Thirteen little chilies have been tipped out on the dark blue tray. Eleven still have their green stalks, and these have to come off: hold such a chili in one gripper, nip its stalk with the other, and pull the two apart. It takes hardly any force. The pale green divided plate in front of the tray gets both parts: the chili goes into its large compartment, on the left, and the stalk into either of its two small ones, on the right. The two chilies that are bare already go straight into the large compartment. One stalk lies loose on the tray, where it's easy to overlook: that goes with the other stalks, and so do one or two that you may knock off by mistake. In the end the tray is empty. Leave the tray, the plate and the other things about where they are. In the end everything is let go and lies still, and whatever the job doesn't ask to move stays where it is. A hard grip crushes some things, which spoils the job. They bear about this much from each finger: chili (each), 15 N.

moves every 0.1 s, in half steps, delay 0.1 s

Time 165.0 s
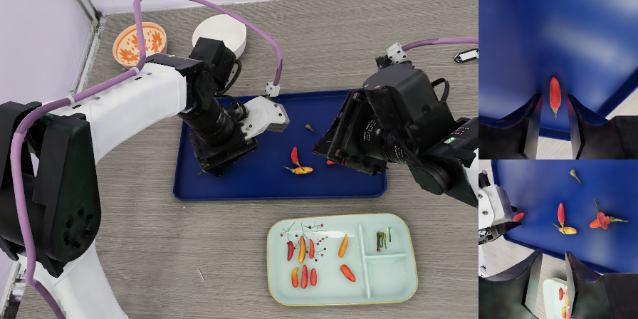C560 R498656336450565558576565492027 L453676344516599504531499405031

hold
hold
hold
L498504498500500500477
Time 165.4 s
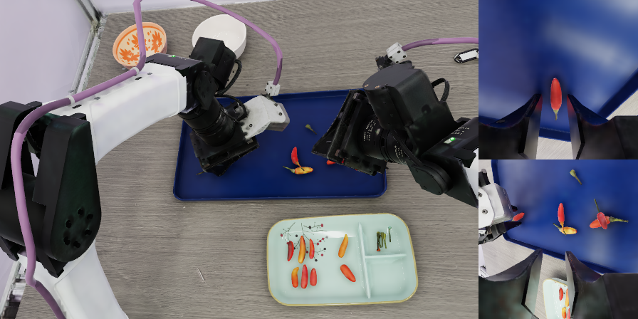C560 R498656336450565558576565492027 L453676344516599505531499405031

L498506498500500500477
L498504498500500500484
L498504502
hold
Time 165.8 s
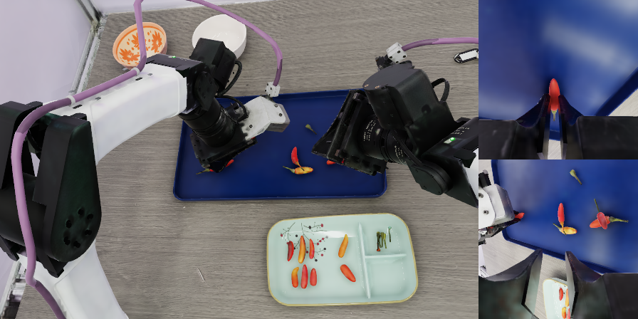C560 R498656336450565558576565492027 L453676344516599504532499405010

hold
L500480502
L504456502
L508438503493488493500
L515418507489474487500
L531414509484460479500
L542426500478452476500
L547452491471448475500
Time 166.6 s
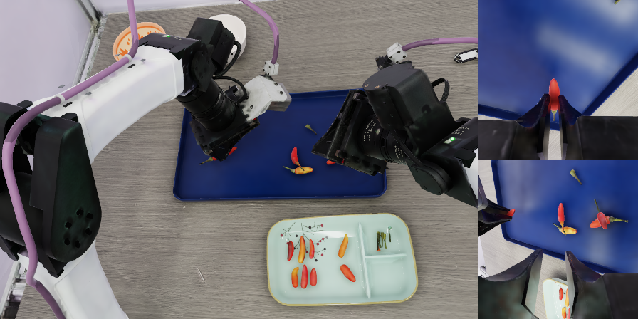C560 R498656336450565558576565492027 L458667346523597504542494410010

L551472487467446475500
L557480488467446473500
L562476494469446473500
L568472499473446470500
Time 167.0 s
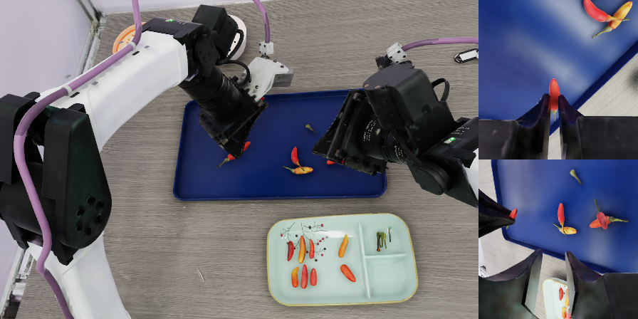C560 R498656336450565558576565492027 L465667344532595496561476424010

L573470503475446470500
L575470505475446470500
L578472513477446470500
L582474516479446470500
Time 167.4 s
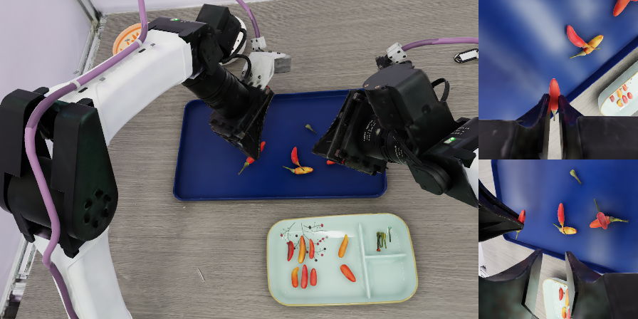C560 R498656336450565558576565492027 L472666343543590494575460447010

L586474516479446468500
L582476514481450470500
L571482509481456472500
L559484508484462475500
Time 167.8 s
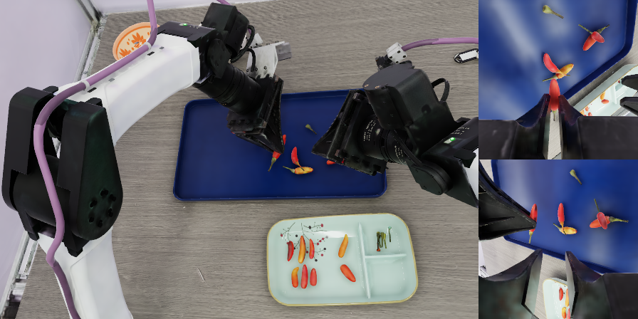C560 R498656336450565558576565492027 L482666344554584497580448470010

L545482510490474481500
L539480510494478482500
L535480511496482484500
L533484507496482484500
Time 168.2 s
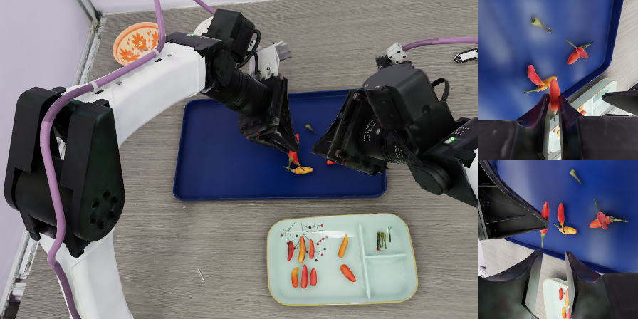C560 R498656336450565558576565492027 L487666344558581499580442483010

L533480507497484486500
L533478509499484486500
L533474511498484484500
L527474509501488486500
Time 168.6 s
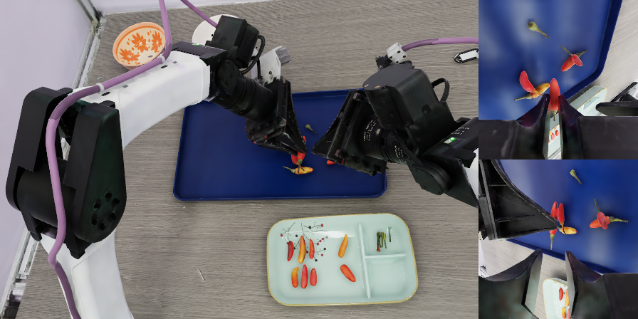C560 R498656336450565558576565492027 L490668344561579501579439492010

L519472510503494488500
L515470511505498491500
L513470509507500491500
L513470507505500493500
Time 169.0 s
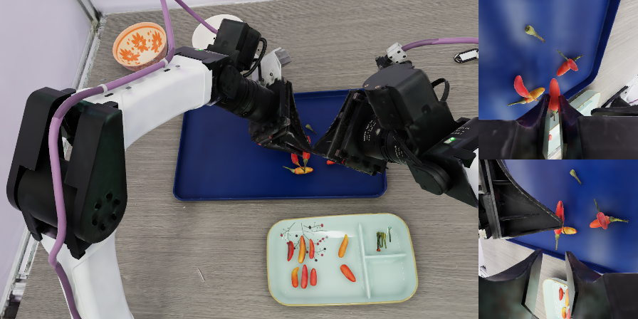C560 R498656336450565558576565492027 L491668344562578502578438497010

L511470507507500493500
L511472507505502493500
L509474507507502493500
L505476508506502495500
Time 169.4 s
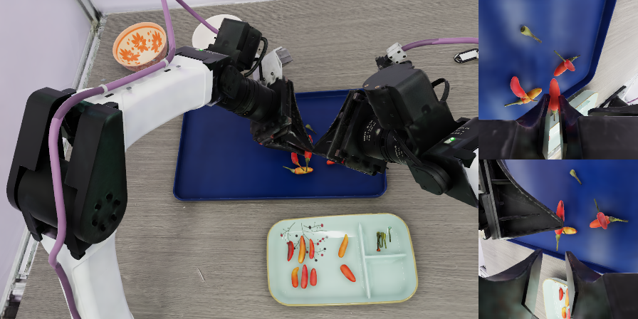C560 R498656336450565558576565492027 L492667344564577502577436497010

L505480508506500497500
L503486508
L501492506
L501496506
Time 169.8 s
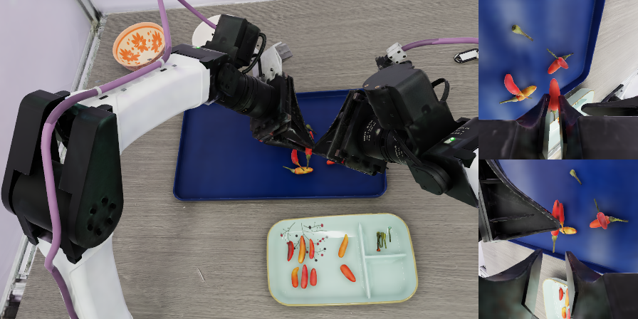C560 R498656336450565558576565492027 L493665345565576503576435495010

L500498504
hold
hold
L498504500
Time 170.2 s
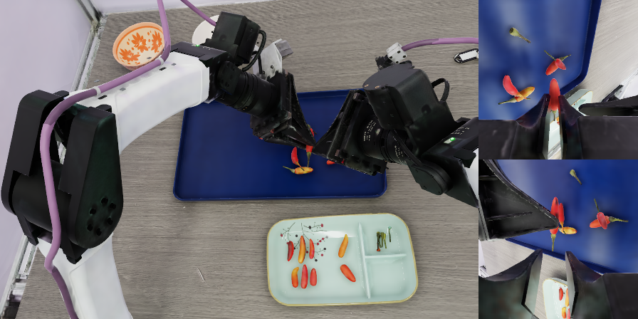C560 R498656336450565558576565492027 L493664346565576504576435495010

L498504500
L498504500
L498504500
L498504498
L498504498
L498504498
L498504498
L498504498
L498504498
R487510493 L498504498
R477520486 L498504498
R475522486 L498504498
R471526495 L500504498
R475522508502506502500
R478516518504508502500
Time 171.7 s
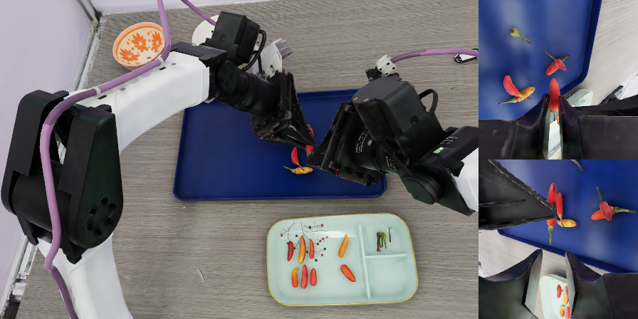C560 R496660333450567555577563493027 L493664346565576504576435495010

R482508518506506503500
R480500518507506505500
R478494520509506505500
R476498520507506505500
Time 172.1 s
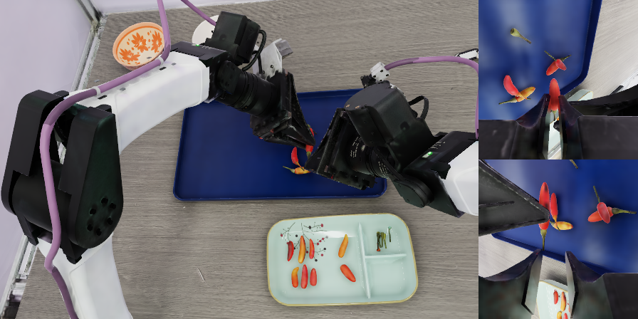C560 R495663333451568555577563492027 L493664346565576504576435495010

R474502521507504505500
R474498521507504505500
R478488524509504507500
R480482522509506507500
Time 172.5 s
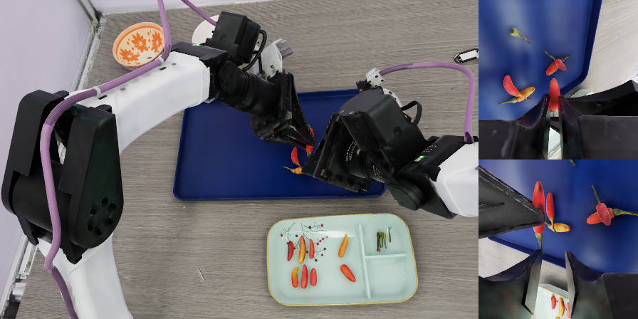C560 R493667333452569554578562491027 L493664346565576504576435495010

R482478522509506507500
R484480522509506505500
R484480520507504505500
R484480520507504505500
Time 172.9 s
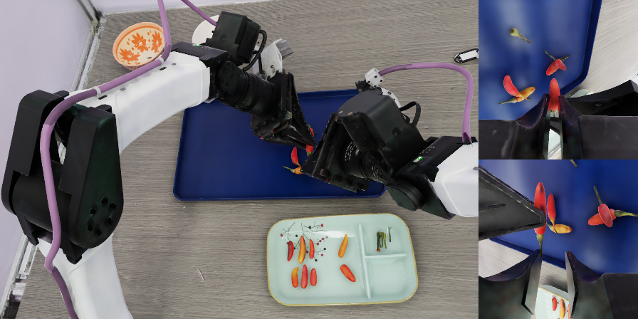C560 R493666334452568555578562491027 L493664346565576504576435495010

R486482517507504505500
R489488513504502504500
R495494507
R498498502
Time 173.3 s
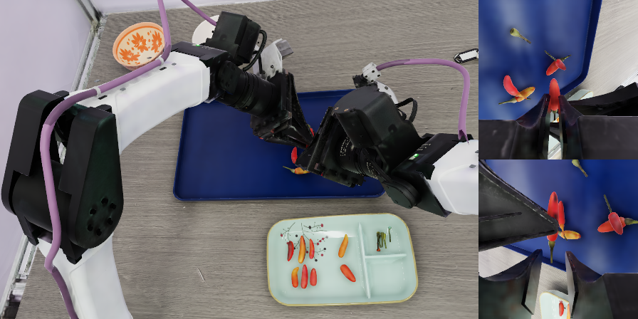C560 R491664336451565558576564492027 L493664346565576504576435495010

hold
hold
hold
R500500498500500500472
R500500498500500500472
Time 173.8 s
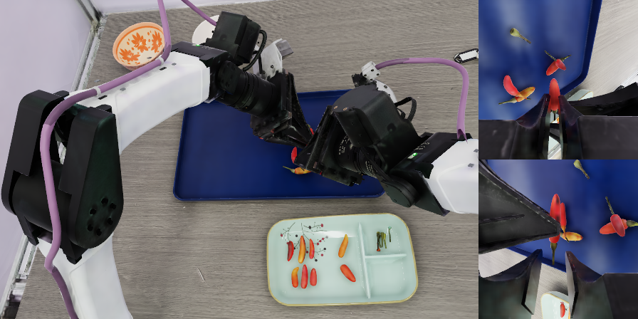C560 R491664336451565558576564492017 L493664346565576504576435495010

R502500498500500500483 L498502500
L498500500
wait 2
R499498494
R499498490 L500502500
R498498482
R498498476 L500502502
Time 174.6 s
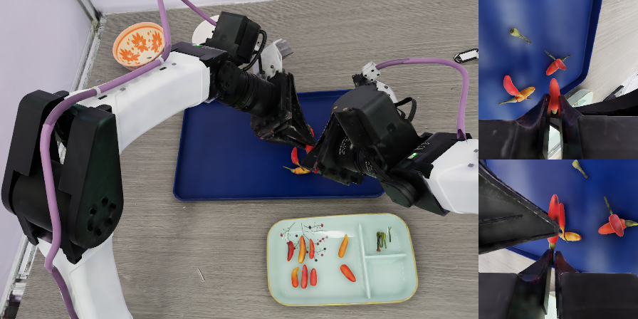C560 R491664336452566558576564491004 L493664345565576504576436495010

R497492468 L500494504
R496484462 L501486508
R517476452 L497476490
R539472448 L491470473508500495500
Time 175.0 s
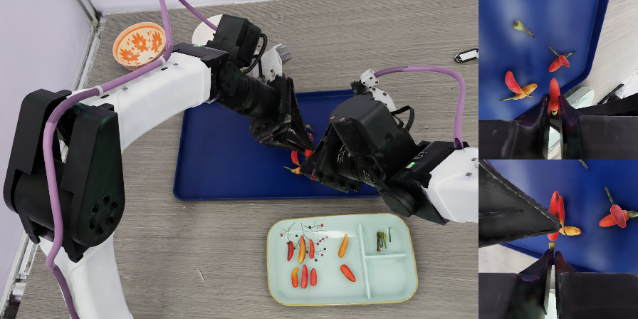C560 R490665332451565558576564492004 L492665344564577501577436497010

R561474444495500494497 L493470444509500505500
R571478441493498487497 L496468422513500515500
R567488441488496481497 L507466429518500518500
R572506431485494473497 L509474427518498522500
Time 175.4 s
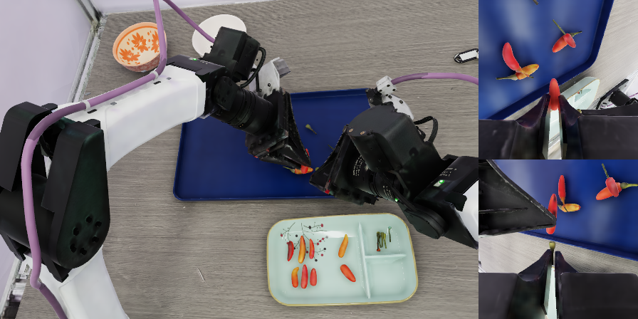C560 R496658325451565558576564493004 L492663333560580500580440495010

R575520422481494470497 L503486427517494527500
R574530418481494468497 L496496434515492529500
R574530414481494466497 L497498432515490531500
R571528409480494464497 L495498428515490531500
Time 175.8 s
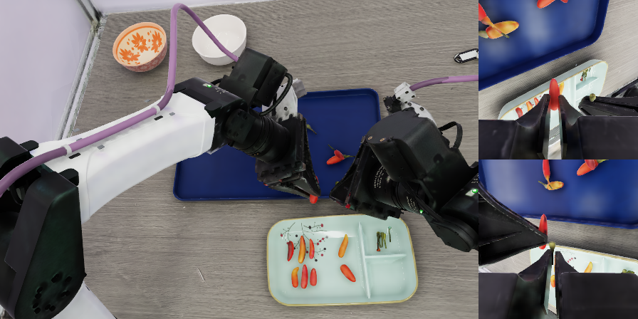C560 R503657317455572554582557491004 L494662320550587504587451491010

R568528411483494466497 L491502431515490531500
R569532407482494464497 L487516431513490533500
R575536404480494462497 L484530437515488533500
R570536411482496464497 L481536448513488531500
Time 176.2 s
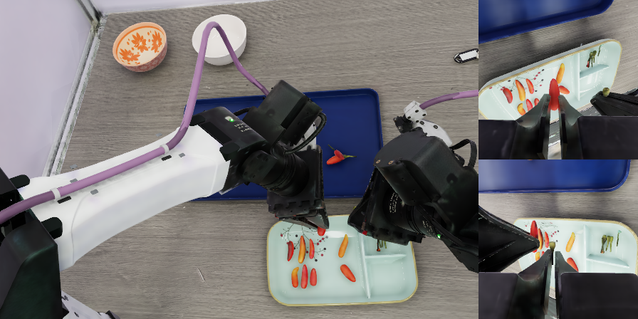C560 R508657305461579548587548492004 L495664307537593507593464489010

R564548415482496464497 L481540472512488523500
R559556424483498466497 L486534499511488511500
R554560430483500468497 L487532513511490505500
R549552443485502471497 L494530517510492501500
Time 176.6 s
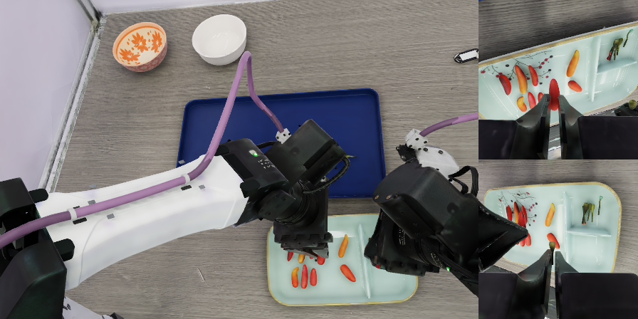C560 R512662295468585542592538494004 L493670301528596508596473490010

R542548460488504477497 L498520518510494499500
R538546474492504481497 L500512518510494499500
R536548482492504485497 L500508518510496499500
R531546487495504486497 L500506516508496501500
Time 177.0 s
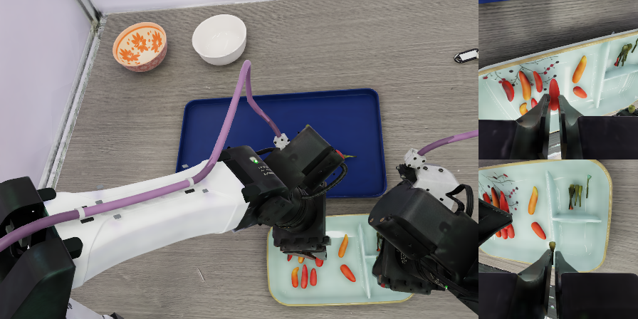C560 R514666291473588540594533493004 L493672301528595510596473491010

R525542490495504488497 L497506514508496501500
R522538494497502490497 L495506515508496501500
R520538494497502490497 L497504512506496501500
R520536494497502490497 L497502508
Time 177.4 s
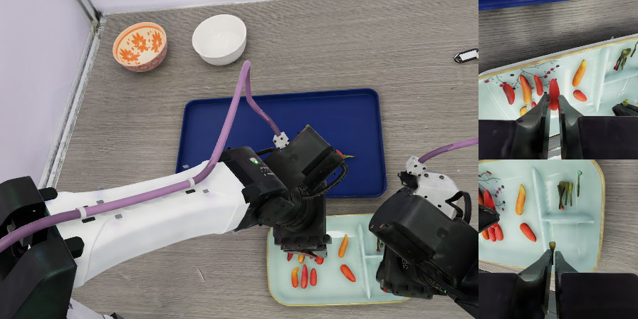C560 R515669291473588539594532492004 L493672302528595512596473491010

R520530494497502490497 L501500506
R522522494497502490497
R522518494497502490497
R523520492497502490497
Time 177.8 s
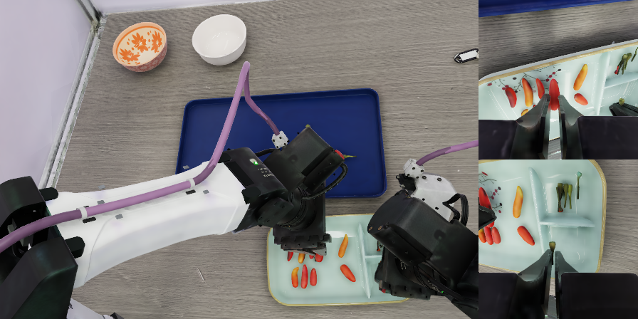C560 R515671291473588539594532492004 L493673303527595514596474492010

R523520492497502490497
R521518492497502490497
R516512494497502492497
R510506497
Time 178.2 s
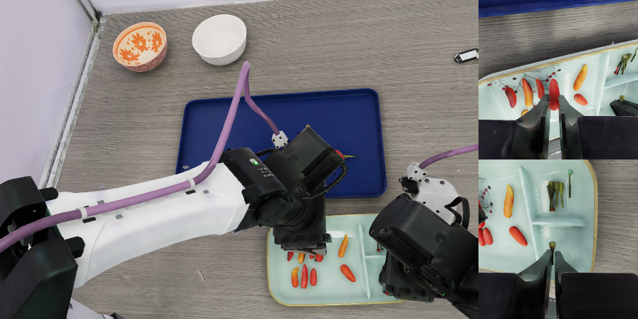C560 R516672291476589539595530492004 L493673303527595514596474492010

R510504495
R508504495
R506502495
R504502498
